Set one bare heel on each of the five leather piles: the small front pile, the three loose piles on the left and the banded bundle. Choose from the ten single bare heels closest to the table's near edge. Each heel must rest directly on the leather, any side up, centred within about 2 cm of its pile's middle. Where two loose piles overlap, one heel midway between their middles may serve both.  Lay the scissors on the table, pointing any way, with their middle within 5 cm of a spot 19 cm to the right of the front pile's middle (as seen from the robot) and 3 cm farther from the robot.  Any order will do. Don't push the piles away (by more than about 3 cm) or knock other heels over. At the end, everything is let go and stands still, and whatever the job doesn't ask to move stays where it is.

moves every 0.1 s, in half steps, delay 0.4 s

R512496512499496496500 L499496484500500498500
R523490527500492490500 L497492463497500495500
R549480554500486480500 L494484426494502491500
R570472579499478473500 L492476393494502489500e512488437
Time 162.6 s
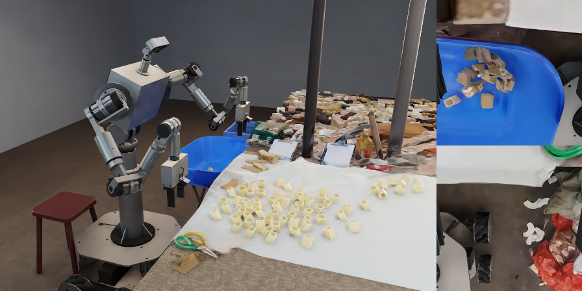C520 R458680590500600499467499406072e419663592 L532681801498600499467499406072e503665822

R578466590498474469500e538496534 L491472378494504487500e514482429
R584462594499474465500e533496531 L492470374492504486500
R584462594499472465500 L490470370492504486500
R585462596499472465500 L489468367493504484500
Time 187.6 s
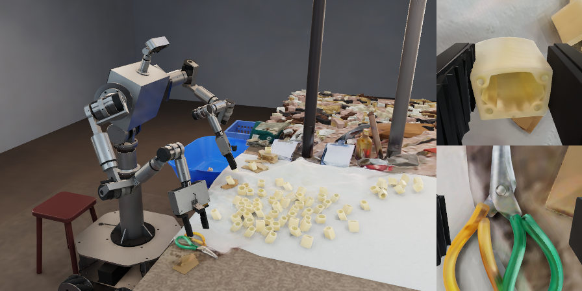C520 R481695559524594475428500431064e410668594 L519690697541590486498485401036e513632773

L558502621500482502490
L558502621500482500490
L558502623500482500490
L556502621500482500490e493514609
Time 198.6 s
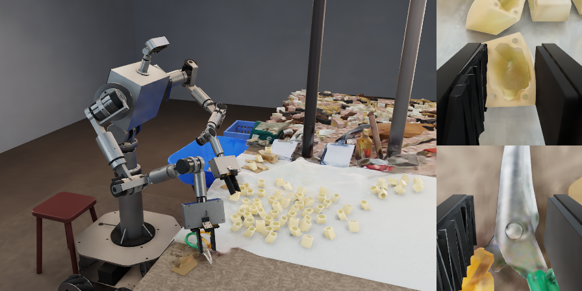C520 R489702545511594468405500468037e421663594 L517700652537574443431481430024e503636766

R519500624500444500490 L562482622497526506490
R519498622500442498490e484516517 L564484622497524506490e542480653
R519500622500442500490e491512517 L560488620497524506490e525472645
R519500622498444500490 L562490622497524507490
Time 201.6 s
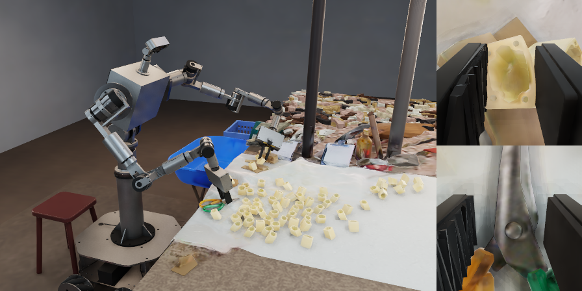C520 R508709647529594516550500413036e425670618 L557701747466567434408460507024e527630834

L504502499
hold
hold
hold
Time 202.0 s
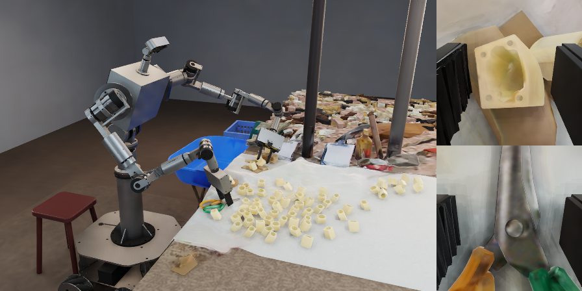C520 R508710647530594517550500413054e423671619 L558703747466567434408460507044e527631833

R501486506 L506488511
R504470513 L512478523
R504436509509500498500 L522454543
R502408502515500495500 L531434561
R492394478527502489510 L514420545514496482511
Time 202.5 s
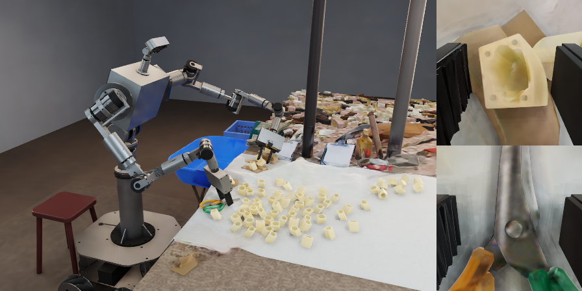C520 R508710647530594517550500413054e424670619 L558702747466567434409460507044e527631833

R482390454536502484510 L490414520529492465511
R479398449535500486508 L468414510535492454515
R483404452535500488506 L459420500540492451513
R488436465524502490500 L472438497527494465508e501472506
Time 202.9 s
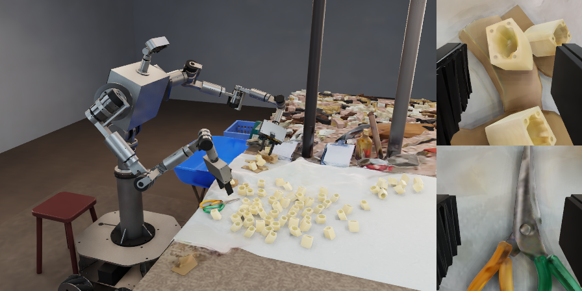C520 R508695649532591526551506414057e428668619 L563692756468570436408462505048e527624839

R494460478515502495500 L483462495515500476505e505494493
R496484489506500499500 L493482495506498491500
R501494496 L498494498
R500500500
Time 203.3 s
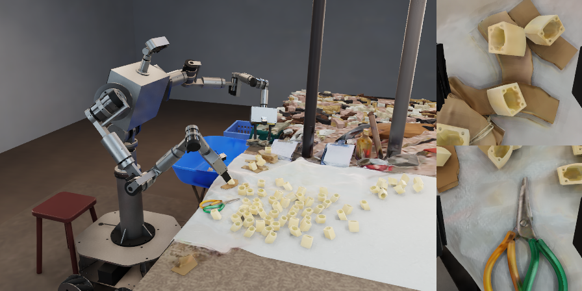C520 R504674639541578547551523417069e427667611 L557675758497590456401493492069e526610854

hold
hold
R507504495496508501500
R513510494493516505500
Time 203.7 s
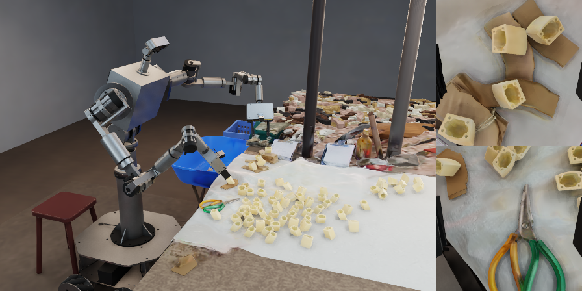C520 R503670637542575551552526419069e427666610 L555671757503592460400500491072e526609853

R529520489486530510500
R544530482481542515500
R551534479476548518500
R555534480474552517500
R552532482475548515500
R548530483479544514500
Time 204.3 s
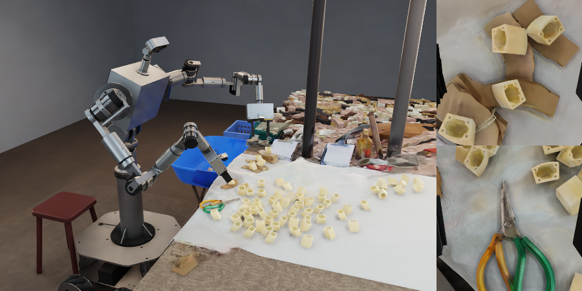C520 R508674634545581536535522409069e429666612 L555671757503592460400500491072e526609853

R533520488486532511500
R517512495492518500500e504498596
R505508507498508500500
R499504506
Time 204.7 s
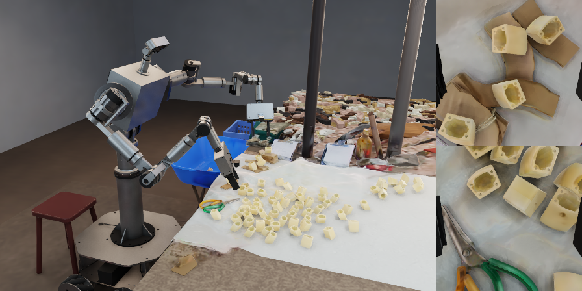C520 R519681629541591504495506400069e436662620 L555671757503592460400500491072e526609853

hold
hold
hold
R498502498498490498500
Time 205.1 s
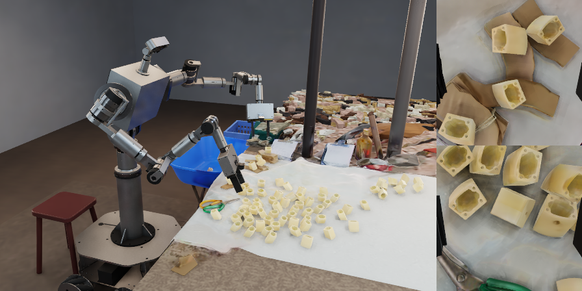C520 R522684629540592494483501401069e439661632 L555671757503592460400500491072e526609853

R497506493499482496500
R490516486496462491494
R486524479494442489494
R483532474492434486491
R485532475493428484492
R486534479492428486490
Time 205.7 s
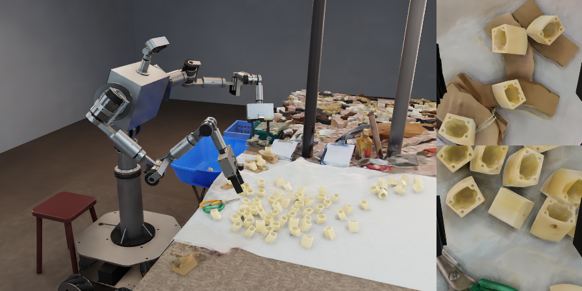C520 R522685628543590497495499400067e436663629 L555671757503592460400500491072e526609853

R490532486492430486492
R497528493492434486491
R500526498494438487492
R502516500498458491495
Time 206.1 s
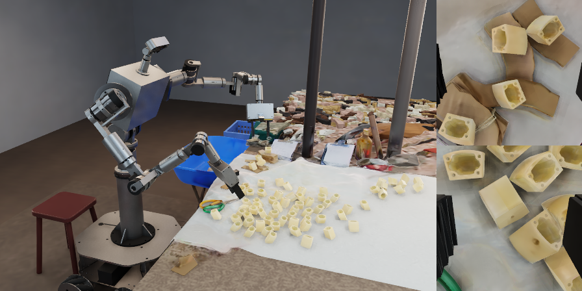C520 R519691624549585518547491412055e426668616 L555671757503592460400500491072e526609853

R504510501499476496500
R504504503498488498500
R500500500
hold
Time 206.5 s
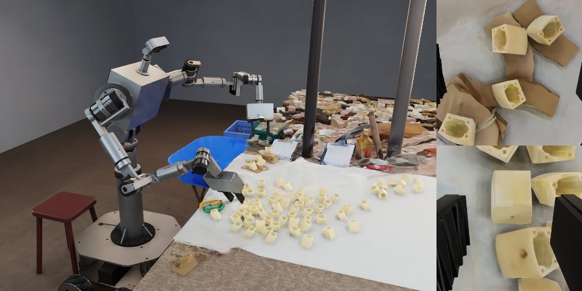C520 R519696623544582537581481444043e423667606 L555671757503592460400500491072e526609853

hold
hold
R506512503
R511522508
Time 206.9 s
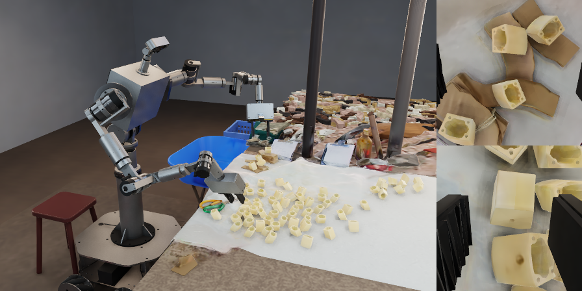C520 R519697623543581540585479451041e424666604 L555671757503592460400500491072e526609853

R514526513
R513528515
R510524512
R508520510
R505510505
hold
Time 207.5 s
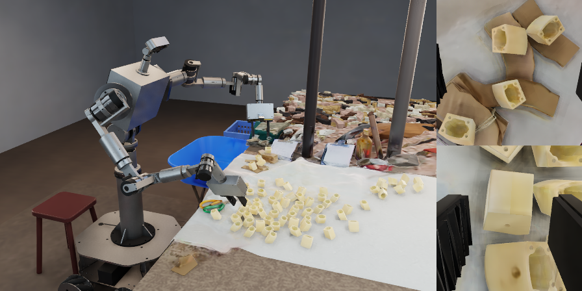C520 R522701624543581539584479451041e424666606 L555671757503592460400500491072e526609853

hold
hold
R501502504
R500504508
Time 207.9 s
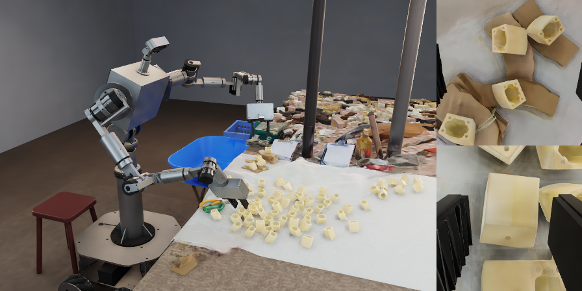C520 R523705626543581539585479451041e425667607 L555671757503592460400500491072e526609853

R502508509
R503510507500498498500
R502504502
hold
hold
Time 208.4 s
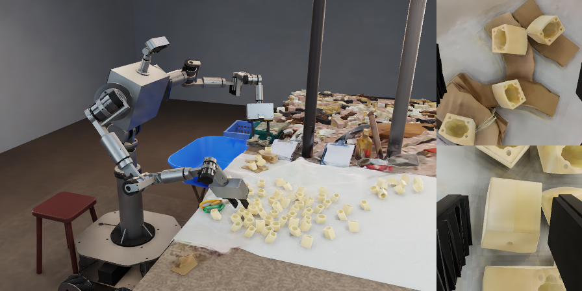C520 R524705627543581540585479451041e425667608 L555671757503592460400500491072e526609853

hold
R502504502
R503508505500502502500
R505510505
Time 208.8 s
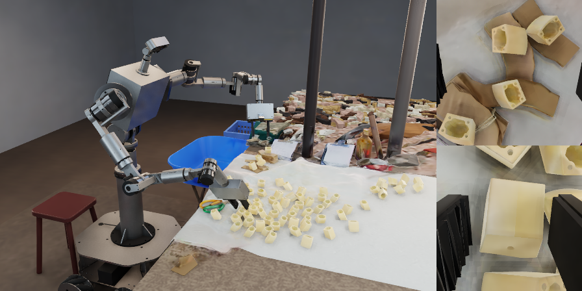C520 R524706627543581540585478452041e425667608 L555671757503592460400500491072e526609853

R505508505
R502504502500500500460
R500500500500500500460
R500500500500500500468
R500500500500500500468
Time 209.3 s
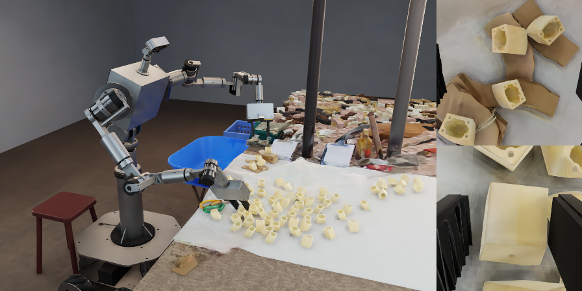C520 R525708628543581539585479451041e425667609 L555671757503592460400500491072e526609853

R500500500500500500468
hold
hold
hold
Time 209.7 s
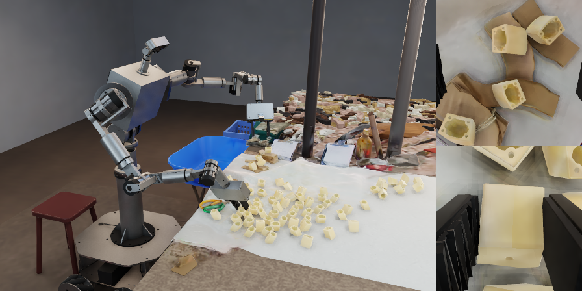C520 R525708628543581539585479451032e425667609 L555671757503592460400500491072e526609853

hold
R498490502
R495480503
R493462507
R488450508
R476442497500496500490
R463438489500492500490
R445462457500480498490
R426488429500466498490
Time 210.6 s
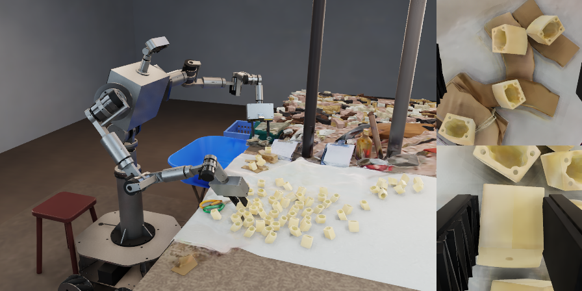C520 R523702630543581539585479451032e425667608 L555671757503592460400500491072e526609853

R418498417500464500490
R415498412500464502490
R415498414500466502490
R414498416498466500490
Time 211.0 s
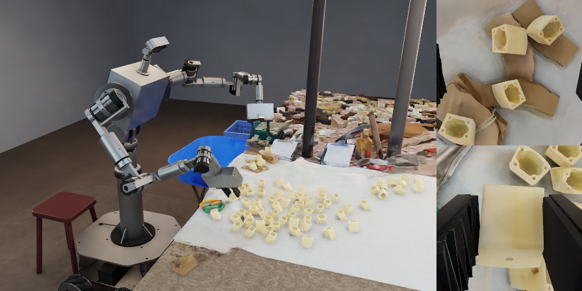C520 R513692625538581545590479463032e424665602 L555671757503592460400500491072e526609853

R413500414500464500490
R415500412500464500490
R427516425500468500490
R439534437500470502490
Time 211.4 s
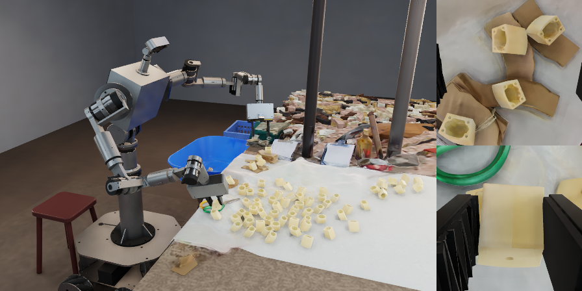C520 R494692607523581554597479490032e417661587 L555671757503592460400500491072e526609853

R461532460500480502490
R480526476500488500490
R492514490500494500490
R496502497
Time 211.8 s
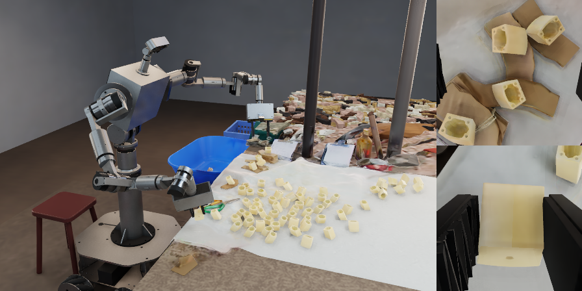C520 R477694590508581558596479517032e411655576 L555671757503592460400500491072e526609853

hold
hold
hold
R500512500
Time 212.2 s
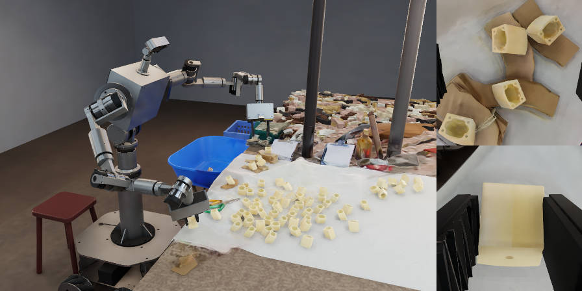C520 R473699586502581559595479525032e410653574 L555671757503592460400500491072e526609853

R500526500
R500532502
R500534502
R500526500
R500518500
R500510500500498500515
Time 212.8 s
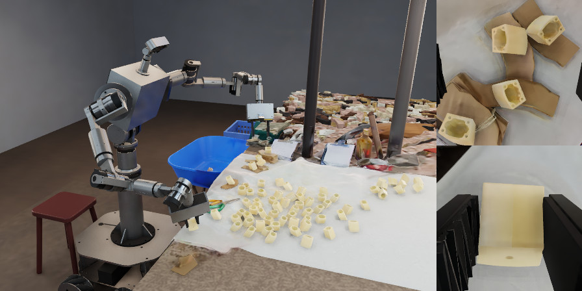C520 R473702586503581558595479525032e410653574 L555671757503592460400500491072e526609853

R498504502500498500515
R500500500500500500509
hold
hold
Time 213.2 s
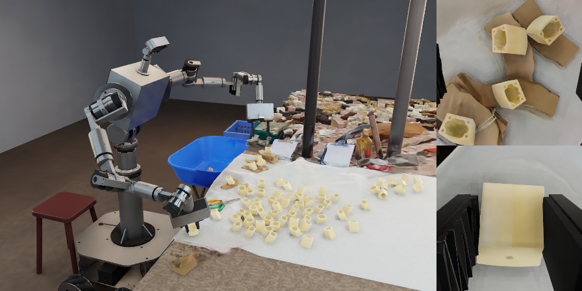C520 R473707586502581558595479525035e410654575 L555671757503592460400500491072e526609853

hold
R500498500490502500500
R500496500481506502500
R498492498467510504508
R498486498452514505508
R497488504441512501500
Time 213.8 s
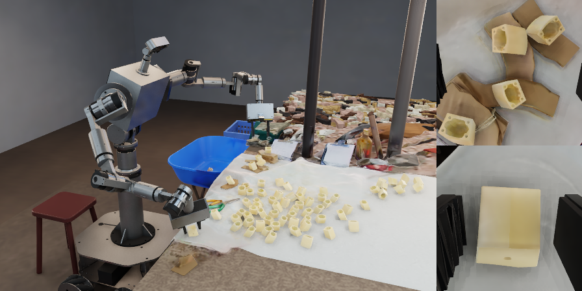C520 R473707586502582557595480525047e409655575 L555671757503592460400500491072e526609853

R500490508436506496500
R499494516434504493500
R500496520432502491500
R500496520434500491500
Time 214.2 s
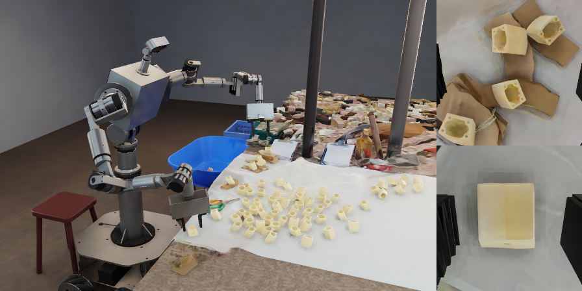C520 R473705585504595530597489521055e406657576 L555671757503592460400500491072e526609853

R502494521434500491500
R502494519436500492500
R500498522440500493500
R504498511452498493500
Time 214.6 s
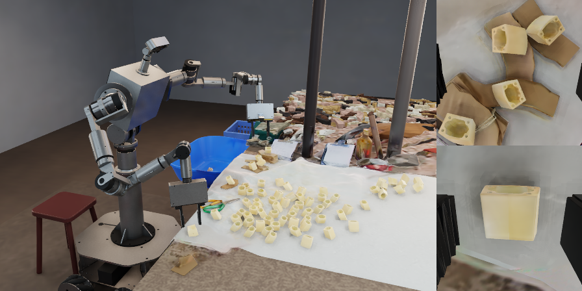C520 R472704588508597479598496520055e407662581 L555671757503592460400500491072e526609853

R505500507466498496500
R503504496476500495500
R503508493480500496500e490516522
R501504494488500498500e488514518
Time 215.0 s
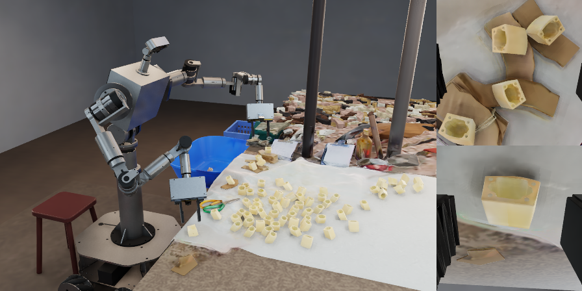C520 R472704592513577438598500521055e414666590 L555671757503592460400500491072e526609853

hold
hold
hold
hold
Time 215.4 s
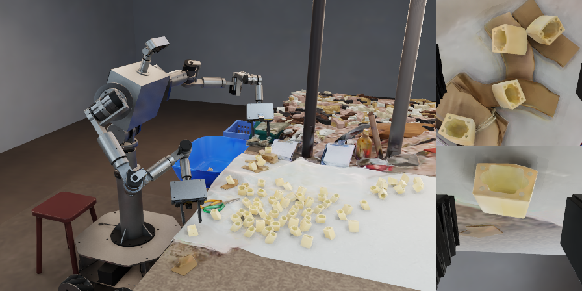C520 R473704590515564425598500520055e415668595 L555671757503592460400500491072e526609853

R500508488502498500500
R500518480502496500500
R500518478
R502516480
R500510488500500500460
R499504494500500500460e488508508
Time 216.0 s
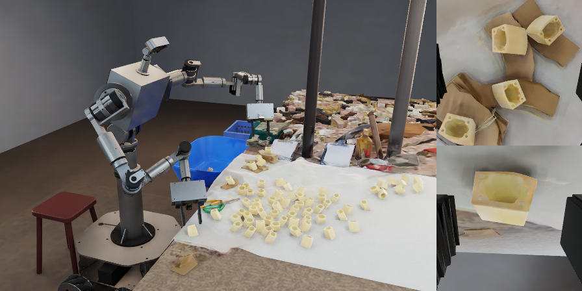C520 R473705589517564425598500522055e414669595 L555671757503592460400500491072e526609853

R500500498500500500467e492508511
R498500500500502500467
R500500500500500500467
hold
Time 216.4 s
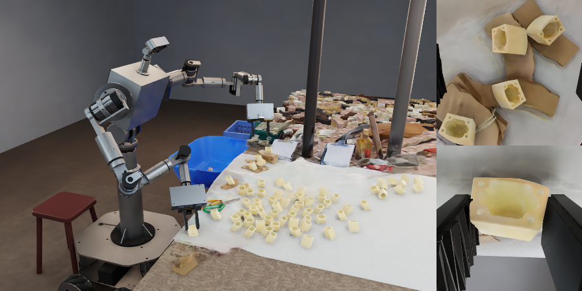C520 R473708586517564425597500523034e411669593 L555671757503592460400500491072e526609853

hold
hold
R500486500508502502490
R500470500516502503490
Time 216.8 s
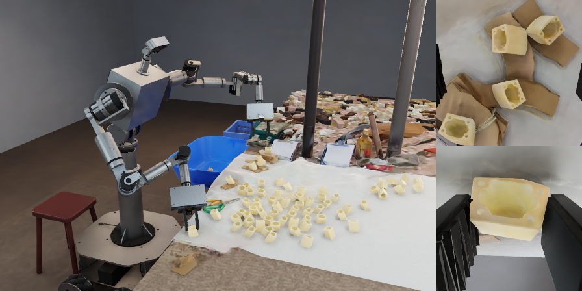C520 R473708585517564425598500522034e410669593 L555671757503592460400500491072e526609853

R502472500529512499490
R504478499541522498490
R506484499554532494490
R506488499561540491490
R505488497558540493490
R506490499556536493490
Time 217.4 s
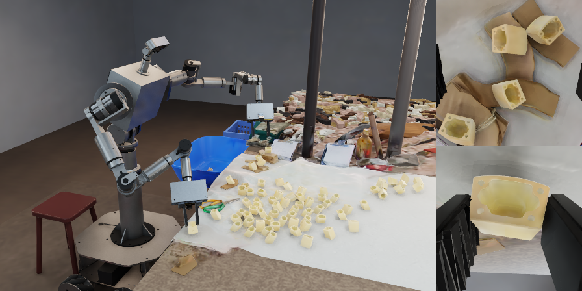C520 R473704586512577437599498516034e412667592 L555671757503592460400500491072e526609853

R506492501558538493490
R506494501562542494490
R509494498556542482490
R508496500550540475490
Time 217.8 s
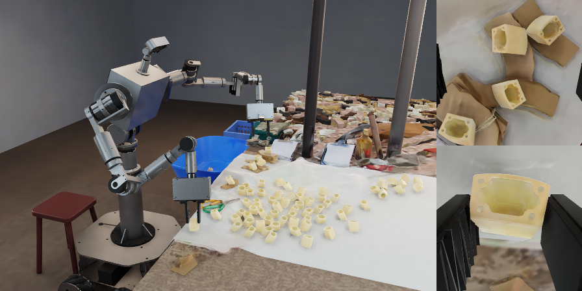C520 R475701587504596474599492486033e414665591 L555671757503592460400500491072e526609853

R507500497541540469490
R507502497533540464490
R502506498534544462490
R504508499537548458490
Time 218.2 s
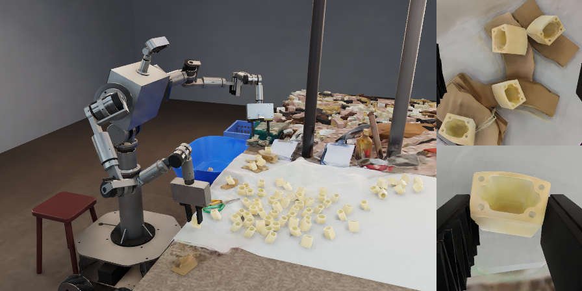C520 R477699586513598515589495454033e411666591 L555671757503592460400500491072e526609853

R503510505536544460490
R502510500532540463490
R502510500532540463490
R502510502534540462490
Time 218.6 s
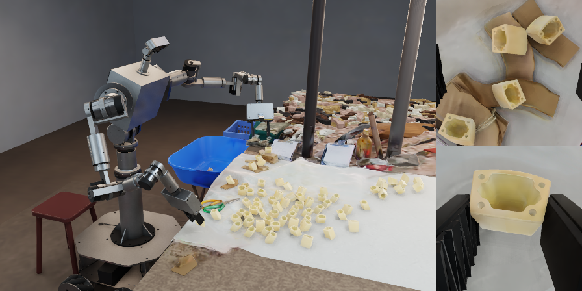C520 R479699586548583530567488426033e398673602 L555671757503592460400500491072e526609853

R500514502519528473490
R499520504507516483490
R500512502503506493490
R498504502
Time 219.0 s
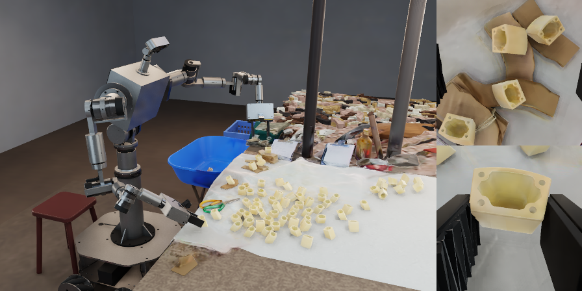C520 R481700585579555527537493407033e388678622 L555671757503592460400500491072e526609853

hold
hold
hold
R500502500
